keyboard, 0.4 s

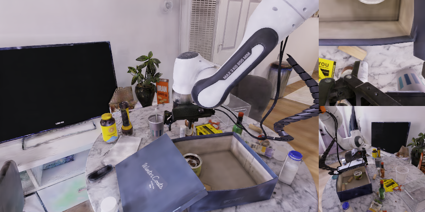R 82 429 625, -2 98 19, -99 0 -13, 88. Camera 583, -1 44 90, 100 2 0

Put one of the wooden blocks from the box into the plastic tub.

> d27 f12 s37 k7 q1 l1
